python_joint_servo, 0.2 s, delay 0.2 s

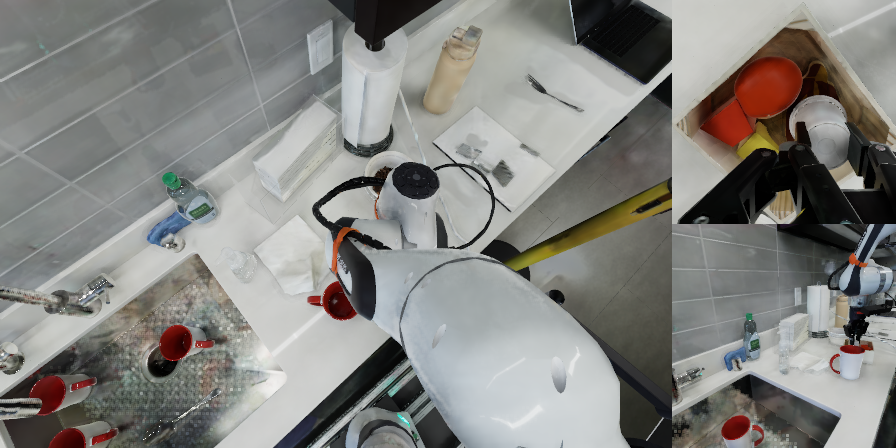R joints -46 3 5 -149 -2 151 -17, 326 -287 80, -2 0 -100, 40 92 -1, 31. Camera 229 -60 849, 26 -21 -94, -61 -79 0
arm.servo_j([-0.804, 0.049, 0.084, -2.607, -0.027, 2.639, -0.300])
arm.gripper.move(0.031)

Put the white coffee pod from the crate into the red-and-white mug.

arm.servo_j([-0.721, -0.339, 0.101, -2.729, 0.047, 2.387, -0.262])
arm.gripper.move(0.000)
